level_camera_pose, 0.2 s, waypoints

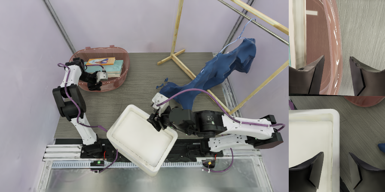R 21 641 266, -75 41 52, 57 -2 82, 49. L -308 855 567, 56 81 18, 10 15 -98, 45. Camera 956, -2 87 49, 100 2 0
R505660317425541552557498582049 L423714392556581518510515402045

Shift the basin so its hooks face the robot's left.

R505660317425541552557498582050 L423714392555581519510515402000
